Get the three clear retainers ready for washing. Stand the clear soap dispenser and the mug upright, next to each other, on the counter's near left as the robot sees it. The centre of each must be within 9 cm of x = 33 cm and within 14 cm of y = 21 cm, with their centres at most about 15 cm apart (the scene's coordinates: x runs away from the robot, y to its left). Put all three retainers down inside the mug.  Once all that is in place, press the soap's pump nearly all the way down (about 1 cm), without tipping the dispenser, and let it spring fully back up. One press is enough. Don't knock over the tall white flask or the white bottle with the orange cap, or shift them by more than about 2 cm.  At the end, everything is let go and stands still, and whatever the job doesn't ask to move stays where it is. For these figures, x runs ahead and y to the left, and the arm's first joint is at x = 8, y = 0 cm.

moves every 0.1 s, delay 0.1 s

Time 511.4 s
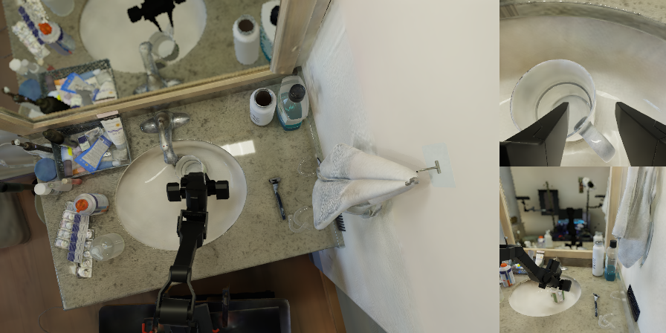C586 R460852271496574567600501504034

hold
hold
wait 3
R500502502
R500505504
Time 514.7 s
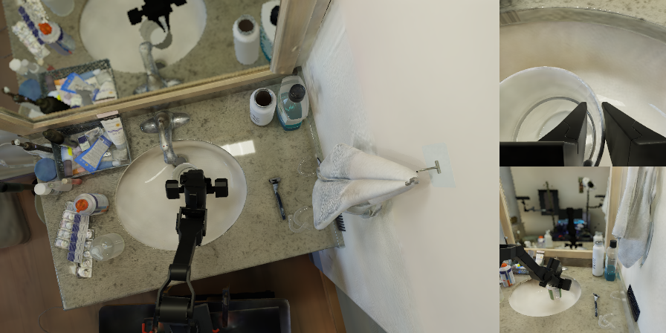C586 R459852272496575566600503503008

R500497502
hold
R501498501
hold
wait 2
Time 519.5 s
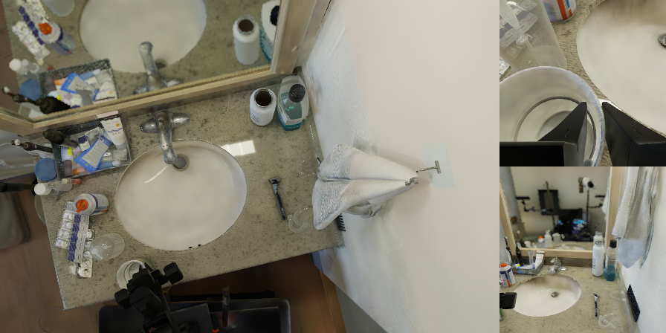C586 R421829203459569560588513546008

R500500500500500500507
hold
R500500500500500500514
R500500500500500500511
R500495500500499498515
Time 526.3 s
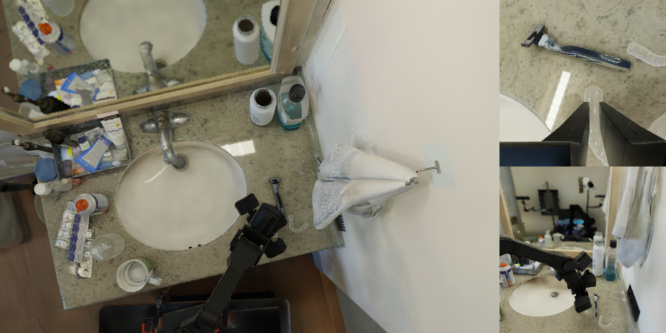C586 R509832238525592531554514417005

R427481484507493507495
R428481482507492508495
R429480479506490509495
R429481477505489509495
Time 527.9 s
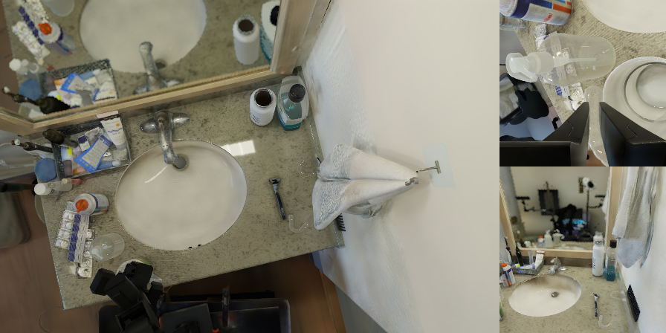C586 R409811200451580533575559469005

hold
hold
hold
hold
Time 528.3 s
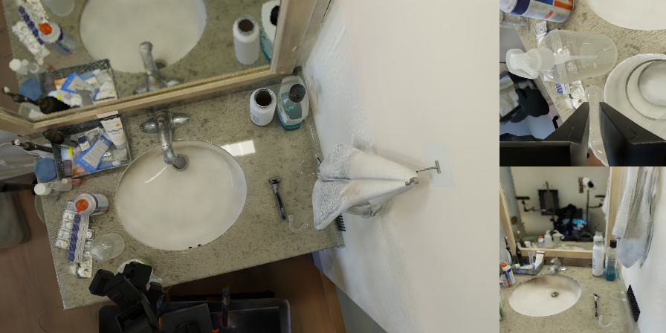C586 R409811200450580533574559468005

R500504500
R499508500
R500519500
R500526500
R500531500
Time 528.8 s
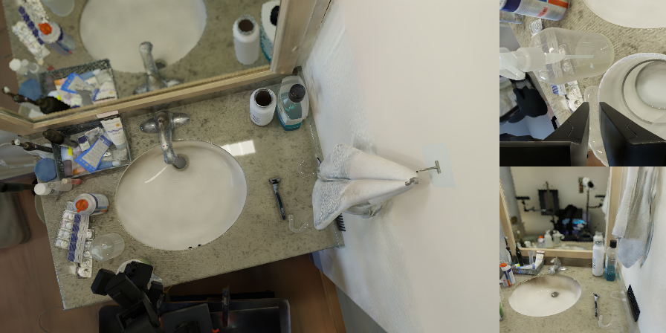C586 R409816200450580533575559469005

R499533501
R499529500
R500525500
R500517500
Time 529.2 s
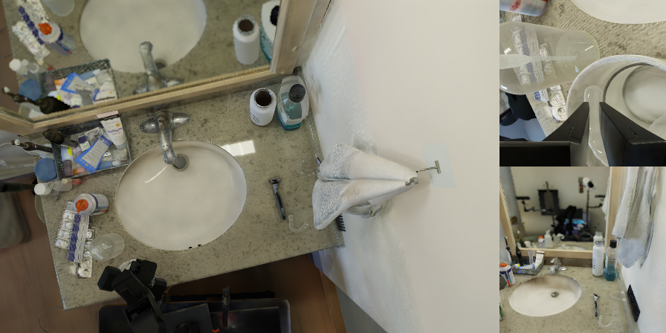C586 R409828199450580533575559469005

R500513500
R499508500
R500506500
R500503500500500500514
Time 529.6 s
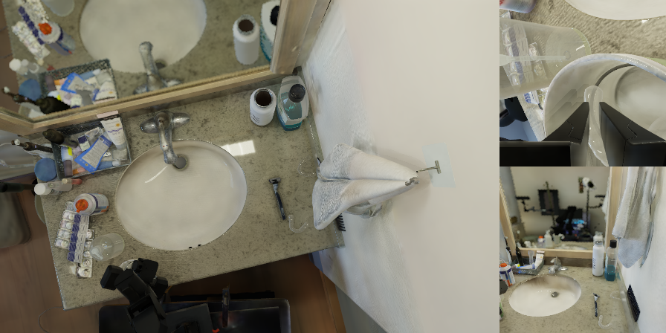C586 R409833199450580533575559469005

R501502500499500500514
R500500500499500500512
hold
hold
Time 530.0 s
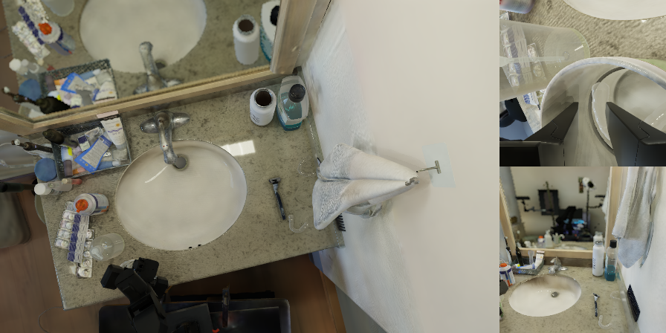C586 R409833199450580532574559468019

hold
hold
R500496500
R501493500
R502481501
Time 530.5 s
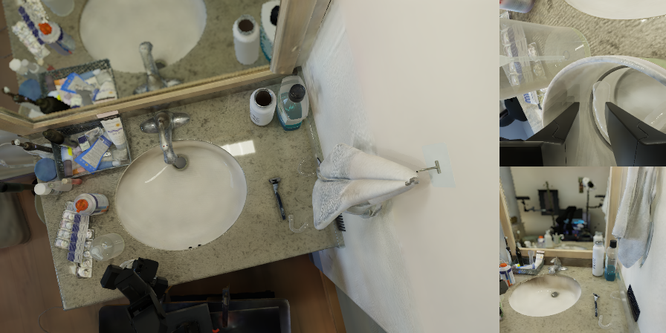C586 R409833199450581532574559468018

R501471501
R509465503501502499500
R517465507502504497500
R536475515503508493508
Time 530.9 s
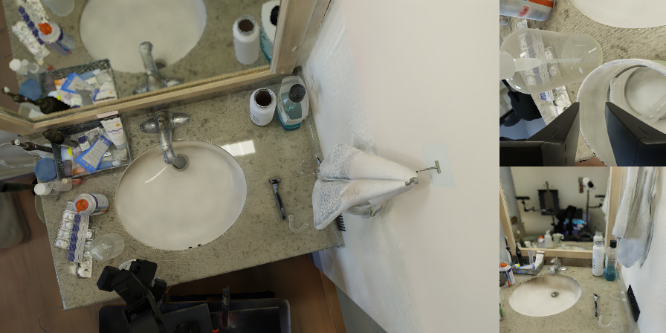C586 R411821200452581533574558467018

R550485521504511490508
R562496525504514488508
R566502526504515488500
R568509524502516487500
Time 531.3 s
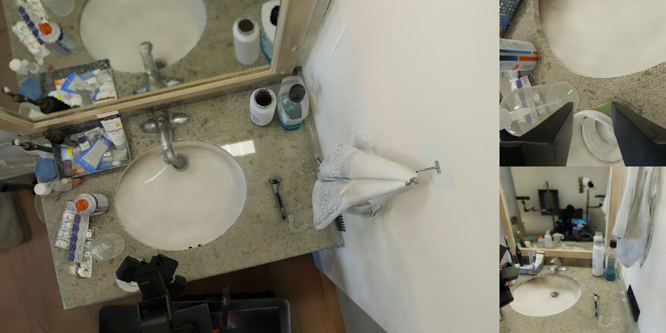C586 R431816209469584544576550458027

R568511523501515487500
R570511521500514488500
R570512519498513488500
R570512517497512489500
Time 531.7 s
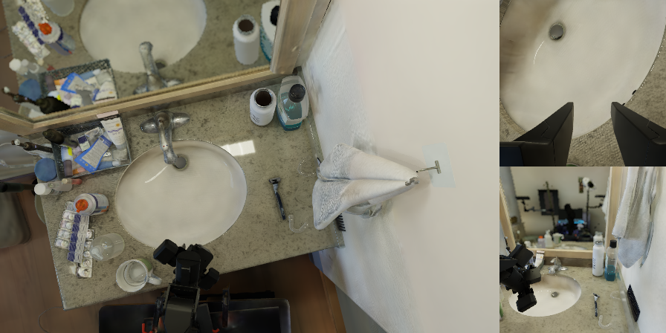C586 R458820218493587548573538443027

R570512515496510489500
R571511512495508490500
R571511510494507490500
R572512507493505491500
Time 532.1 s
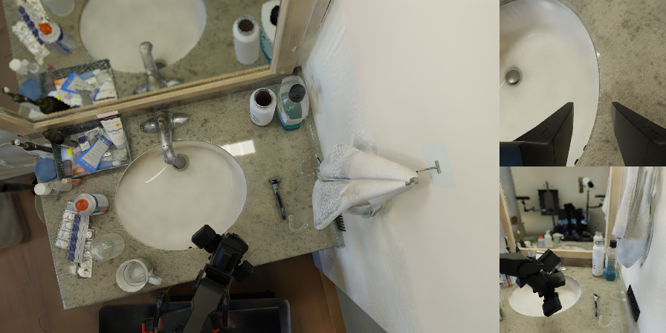C586 R486825223511590543569524432028

R571512506493504492500
R571514503492502493500
R570516502492501493500
R565519501493500494500
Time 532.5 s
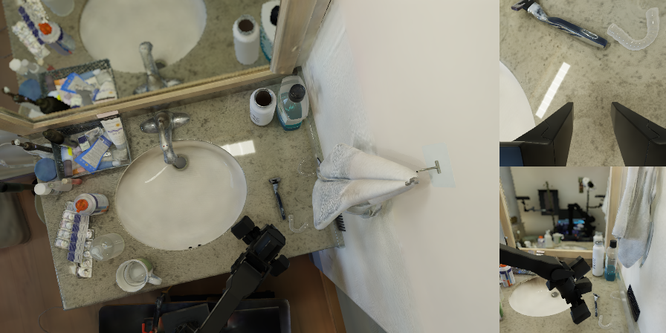C586 R515831225522592533568510427028

R560521502494500495500
R547523504496500497500
R535524506497500498500
R520518505
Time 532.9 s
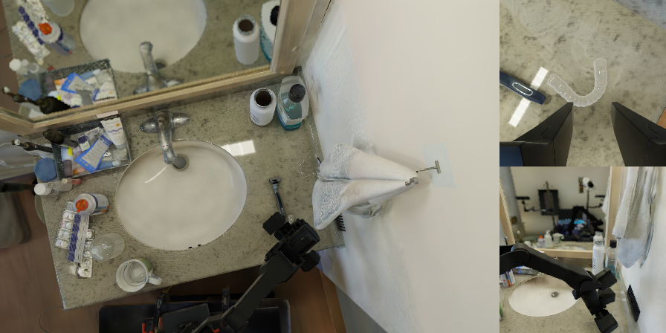C586 R536840226527593526568500427028

R512512503
R505506502
R502501501
hold
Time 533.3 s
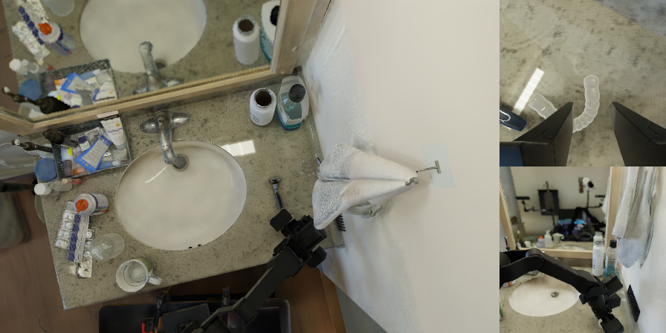C586 R540845228528593525568499427028

hold
R501502501
R502504501
R503509502
R504512502
R504514502
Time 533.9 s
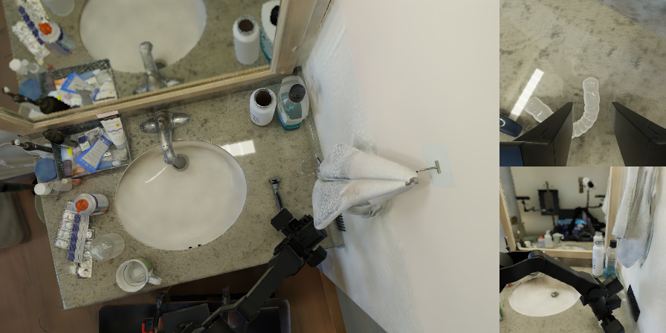C586 R541846228528593525568499427028

R504512502
R503507501
R501504501
R500501501501500500472
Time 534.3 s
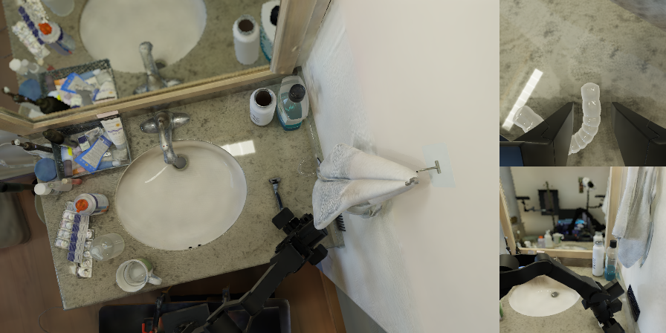C586 R542851229528593525568499427028

R501501500501500500472
R500501500500500500485
R500500500500500500495
R500500499500500500495
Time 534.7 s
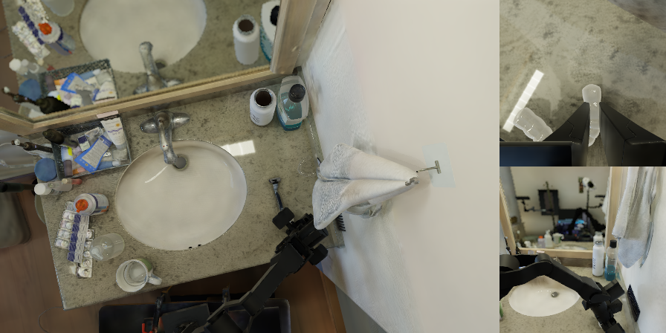C586 R542851229528593525568500427005

R500499499500500500495
R500497499
R500493499
R498484498
R496477497
R496478497
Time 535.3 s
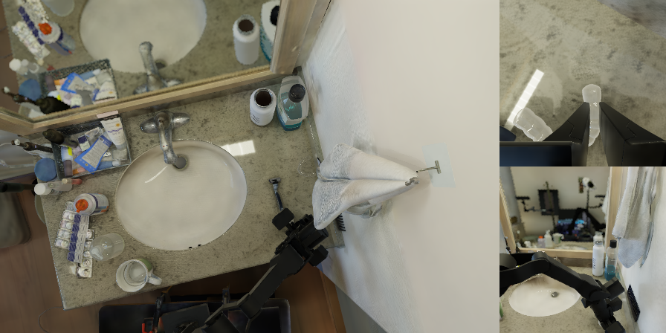C586 R542849228528593525568500427005

R496483497
R498491498
R499497500
hold
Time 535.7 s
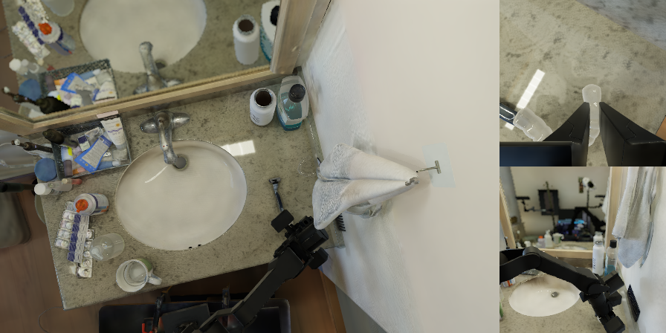C586 R541841227528593525568500427005

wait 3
R491498500499497499495
R482495500498494498495
R462489501496487497495
R448484501495481495495
